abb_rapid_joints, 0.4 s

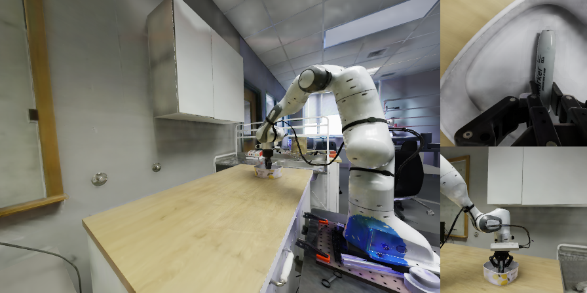R joints -14 12 -20 -125 6 137 -68, 460 -315 25, 1 0 -100, -48 88 -1, 18. Camera 124 713 286, 59 -81 -6, -81 -59 -4
MoveAbsJ [-14.2,12.3,-20.5,-124.9,6.2,136.9,-67.9], vmax, fine, tool0;
g_MoveTo 17.8;

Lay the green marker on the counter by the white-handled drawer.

MoveAbsJ [-12.7,2.3,-20.2,-121.2,0.5,123.6,-62.3], vmax, fine, tool0;
g_MoveTo 0.0;
